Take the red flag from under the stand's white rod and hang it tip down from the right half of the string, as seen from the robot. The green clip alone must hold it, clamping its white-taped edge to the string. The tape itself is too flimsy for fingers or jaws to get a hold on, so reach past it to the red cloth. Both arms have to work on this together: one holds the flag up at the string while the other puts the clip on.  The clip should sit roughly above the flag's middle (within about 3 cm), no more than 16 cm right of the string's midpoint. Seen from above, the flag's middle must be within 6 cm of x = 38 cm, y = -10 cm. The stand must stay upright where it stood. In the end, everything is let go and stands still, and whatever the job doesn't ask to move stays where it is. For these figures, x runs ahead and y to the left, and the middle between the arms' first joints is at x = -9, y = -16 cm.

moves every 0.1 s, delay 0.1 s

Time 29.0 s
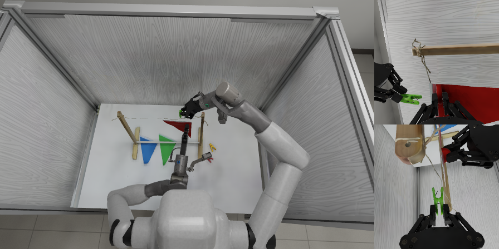C567 R489710352437577512480499402013e586683294 L497731348515474595503597526008e415767264

R498502499 L500493500e508512482
R498502499e500491496 L499498501
R498502498e501489496 L500497501
L501496500e508509485
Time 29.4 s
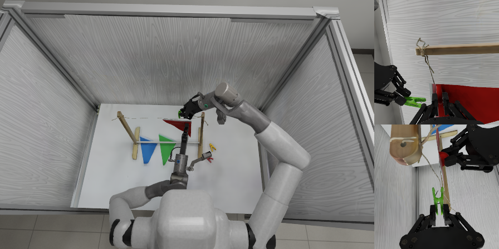C567 R488711351436576511481498402013e586682293 L497729348515474595503597526008e417770260

R500501500 L501495501e511512481
R499502499 L499499502
R498503499 L499497502
R498504498e501492497 L501496502e509506489
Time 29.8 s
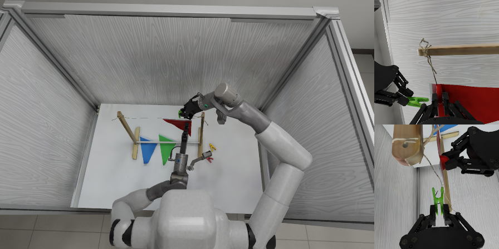C567 R488711351437577512480499402013e586680293 L497727349515474595503597526008e421773256

R498503498e501491496 L501495502e511508486
R502502500
R500502500 L499499501
R499503499 L501499502
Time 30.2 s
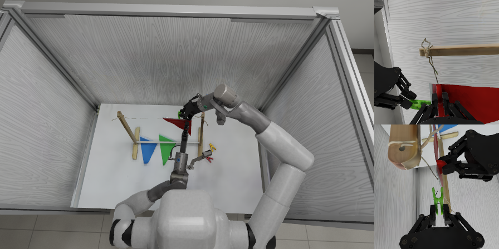C567 R487712351437577512480499402013e586679292 L497726349515474595503597526008e423775253

R499504499 L501499502e507504492
R499505499e500494497 L501499503e508504491
R499503499e500491496 L500501502
R502503500
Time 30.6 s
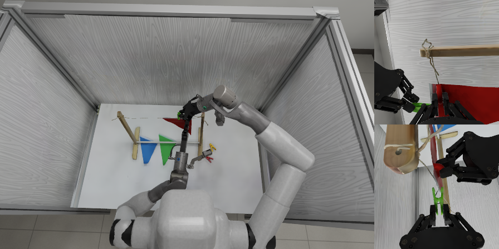C567 R487714351437576511481498402013e586678291 L497726350515474595503596526008e425776251

R501503500
R500504500
R500504499
R500504499
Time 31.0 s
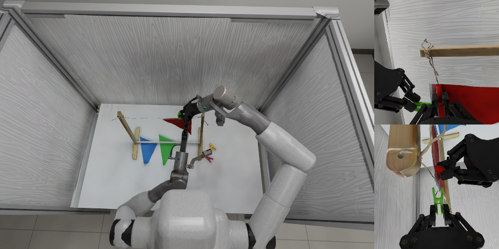C567 R487714351437577512480499402013e587677291 L497726350515474595503596526008e425776251

R500504499e500495498 Le504502494
R500505499e500494497 Le504502494
R501503500
R500503500
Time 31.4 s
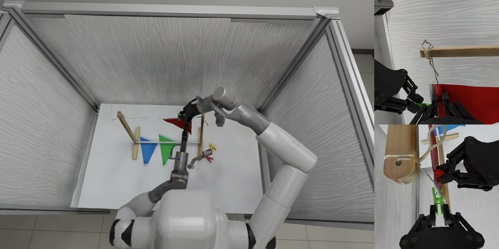C567 R487716351437577512480499402013e587676290 L498726350515474595503596526008e426776250

R500503500
R500505499
R500505499
R500505499
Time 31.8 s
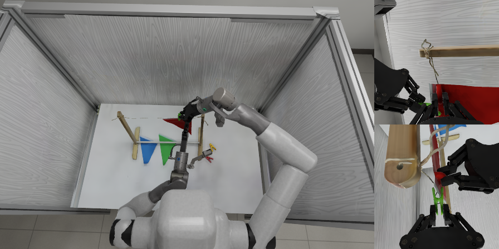C567 R487717351437577512480499402013e587676290 L498726350515474595503596526008e426776250

R500504500
R500505499e500496498
R500504499e500495498
R501503500
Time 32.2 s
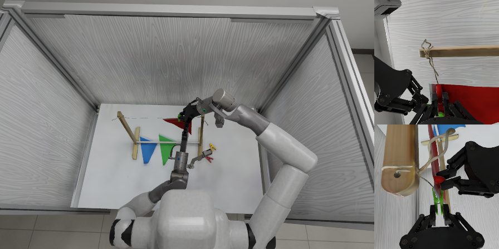C567 R487719351437576512480499402013e587676290 L498726350515474595503596526008e426776249

R500503500
R500505499
R500504499
R500502499
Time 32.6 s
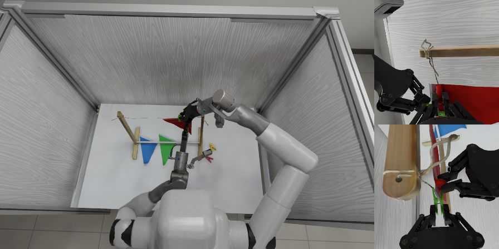C567 R487720351437577512480499402013e587676290 L498726350515474595503596526008e426776249

hold
hold
hold
R500501500499500500522
R500501500500500500522
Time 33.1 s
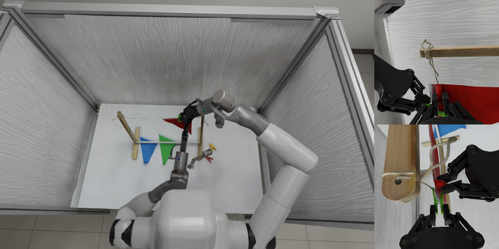C567 R487720351437577512480499402015e587676290 L498726350515474595503596526008e426776249

R500501500500500500517
hold
hold
hold
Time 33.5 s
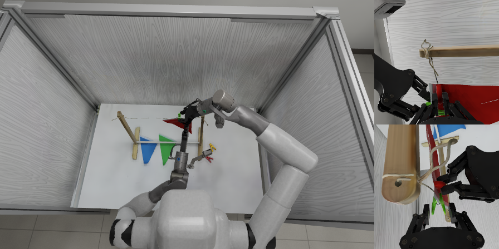C567 R487720351437577512480499402033e587676290 L498726350515474595503596526008e426776249

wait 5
R501497500 L500500500500500500517
R502495500 L500500500500500500517
R506488500 L499502493500500500514
R510483499 L498505487
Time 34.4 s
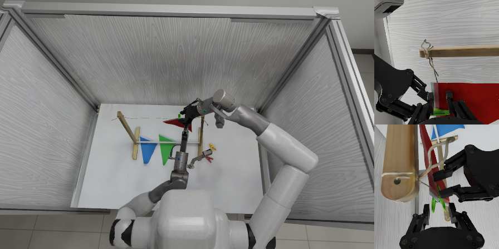C567 R488719350437577511481498402033e588675289 L498726350515474595503596526023e426776249

R514476499 L496512479
R515472499 L495518474
R515471500 L496525474e490501465
R514473500 L497529477e492500463
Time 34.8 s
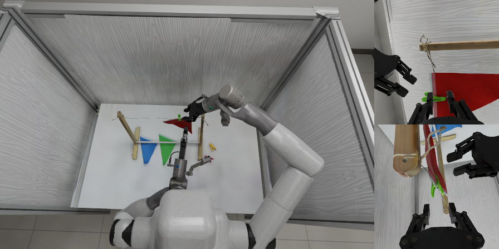C567 R492710349437577510481498402033e589672287 L496730341515473595503596527024e423776242

R511481500 L497527484
R508487500 L498522491
R504494500e500492495 L499512496
R502497501e499494496 L500506499e501500493
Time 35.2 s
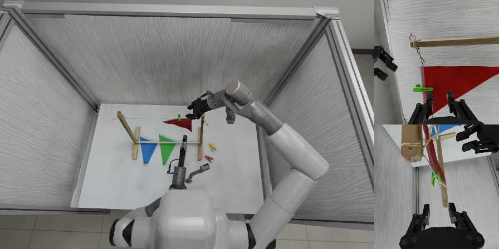C567 R496704349437577511481498402033e590669284 L495739336515473595503596527024e421776232

R501499502 Le502500494
hold
hold
hold
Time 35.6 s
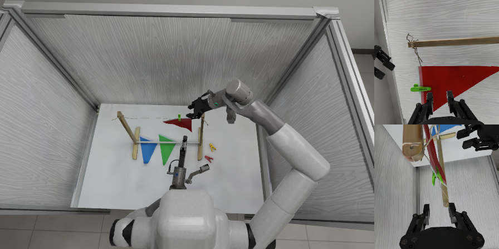C567 R496703349437577511481498402033e590668284 L495740336515474595503596526024e421776231

hold
hold
hold
hold
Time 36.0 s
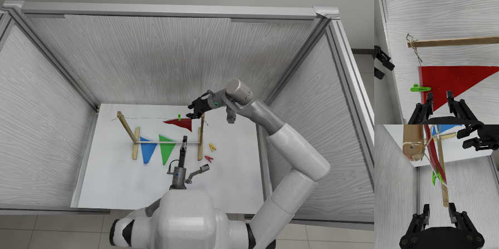C567 R496703349437577511481498402033e590668284 L495740336515474595503596526024e421776231

hold
hold
hold
hold
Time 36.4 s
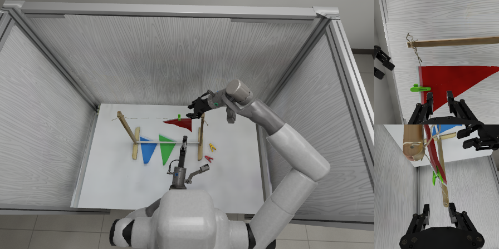C567 R496703349437577511481499402033e590668284 L495740336515474595503596526024e421776231

hold
hold
hold
hold
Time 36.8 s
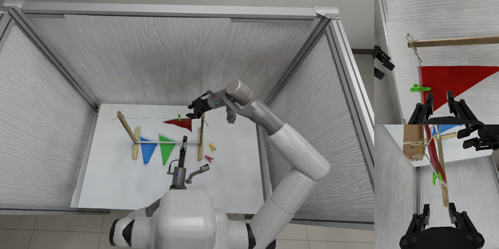C567 R496703349437577511480499402033e590668284 L495740336515474595503596526024e421776231

done
